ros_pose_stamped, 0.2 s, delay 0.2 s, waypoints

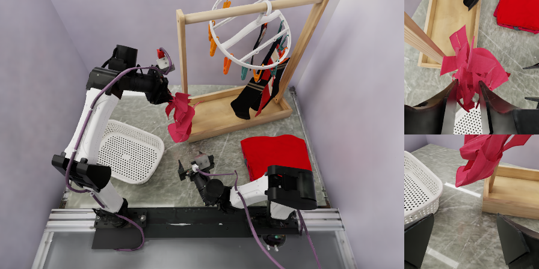R 194 30 181, 90 43 5, 42 -90 6, 83. L 347 102 369, 35 -78 -52, -92 -40 0, 28. Camera -176 5 957, 52 -2 -85, 0 -100 2
right_pose: {position: {x: 0.1944, y: 0.0304, z: 0.1810}, orientation: {x: -0.667, y: -0.169, z: -0.712, w: 0.138}}
right_gripper: {position: 0.0833}
left_pose: {position: {x: 0.3465, y: 0.1021, z: 0.3687}, orientation: {x: 0.729, y: -0.477, z: 0.413, w: 0.267}}
left_gripper: {position: 0.0283}

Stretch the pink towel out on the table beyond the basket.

right_pose: {position: {x: 0.1940, y: 0.0348, z: 0.1952}, orientation: {x: -0.660, y: -0.152, z: -0.720, w: 0.152}}
right_gripper: {position: 0.0839}
left_pose: {position: {x: 0.3505, y: 0.1001, z: 0.3695}, orientation: {x: 0.729, y: -0.472, z: 0.414, w: 0.271}}
left_gripper: {position: 0.0000}
